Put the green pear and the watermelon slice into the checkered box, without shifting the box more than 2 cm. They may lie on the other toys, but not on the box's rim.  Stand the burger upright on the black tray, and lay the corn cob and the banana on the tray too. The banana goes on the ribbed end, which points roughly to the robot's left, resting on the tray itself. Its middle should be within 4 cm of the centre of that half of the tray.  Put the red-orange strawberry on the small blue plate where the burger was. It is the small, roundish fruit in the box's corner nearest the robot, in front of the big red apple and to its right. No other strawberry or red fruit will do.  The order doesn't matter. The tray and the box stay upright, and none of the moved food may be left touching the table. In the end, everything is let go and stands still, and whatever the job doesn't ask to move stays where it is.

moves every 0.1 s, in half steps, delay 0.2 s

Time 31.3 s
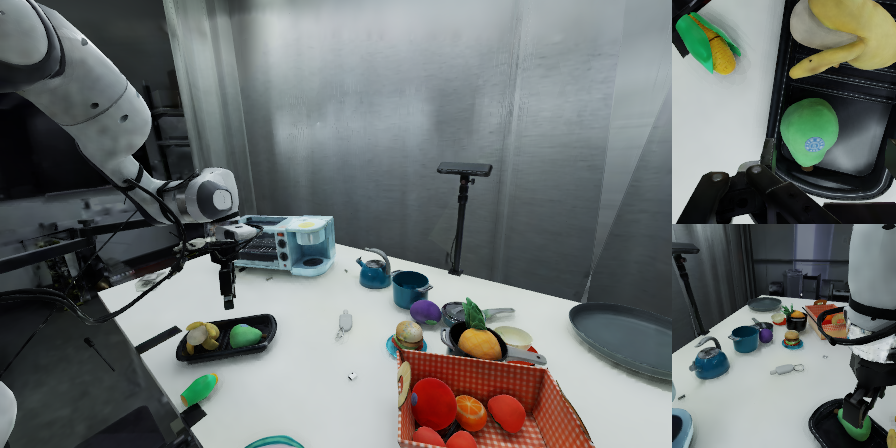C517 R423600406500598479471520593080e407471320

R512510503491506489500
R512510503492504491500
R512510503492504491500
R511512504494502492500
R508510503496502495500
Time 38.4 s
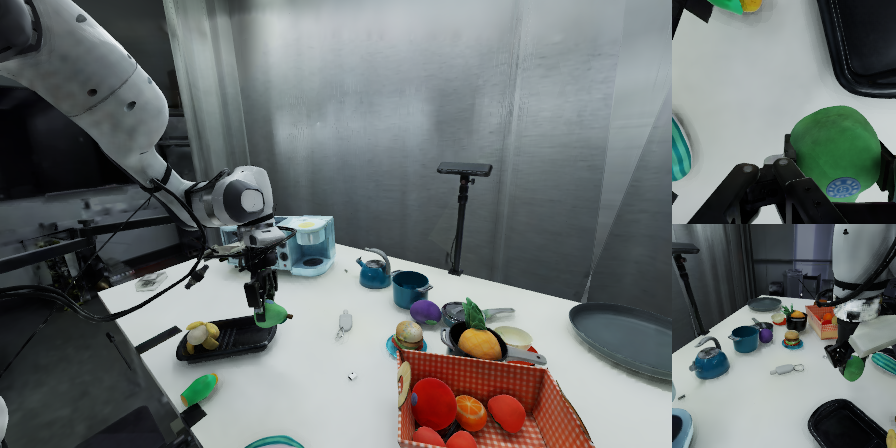C517 R452599391502597478515522596053e410469313

R549484457503536503490
R539486464503530503490
R543486459503532503490
R549486457503534503490
R539488464503530503490
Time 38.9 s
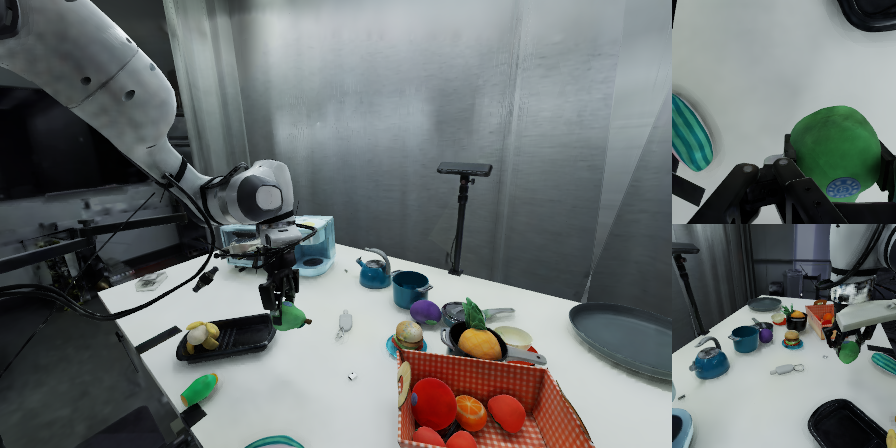C517 R464596383500598479532520593053e412468310

R544486461505534502490
R551484461505536502490
R540486467505532502490
R547486467505532502490
R554484468505534502490
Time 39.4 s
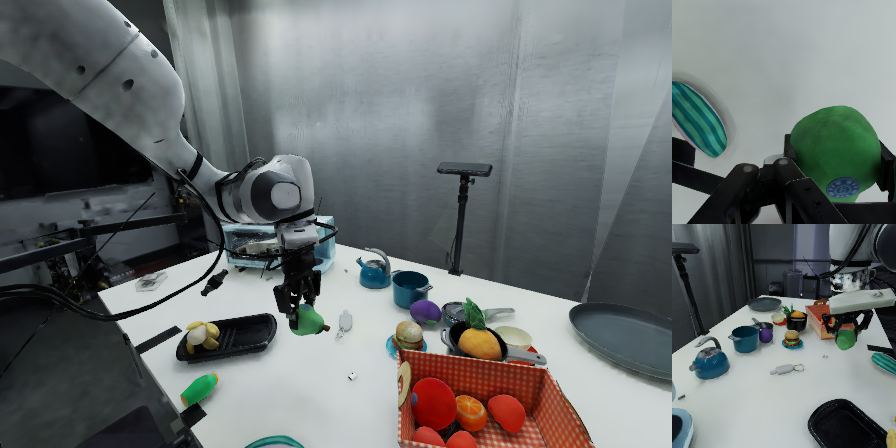C517 R476594376499598481548517586053e414467307

R544486476505530502490
R553484472505532502490
R560484472505536502490
R549486477505532502490
R556486473505534502490
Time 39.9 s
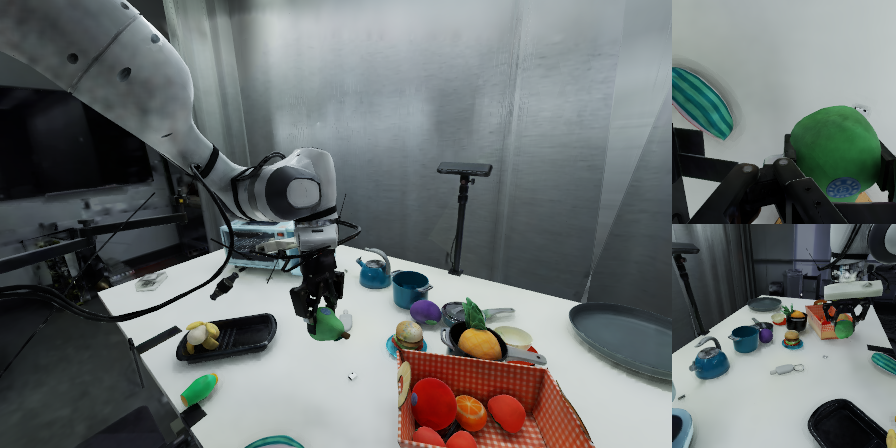C517 R486592369498599483561515578053e415467305

R560488472505536502490
R550490480505530502490
R560490476503532503490
R566492476503534503490
R557496482503530503490
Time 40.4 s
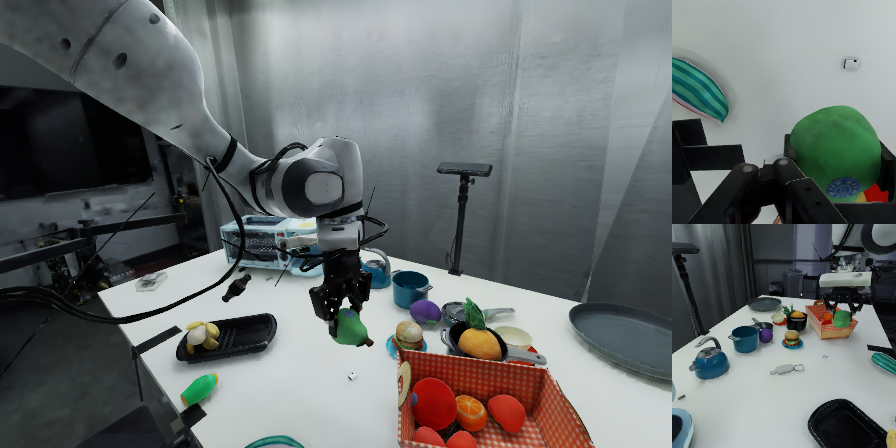C517 R498588361498599487576510565053e417467303

R564496477503532503490
R568496475503536503490
R559498481502532504490
R567496478502532504490
R570494476503534503490
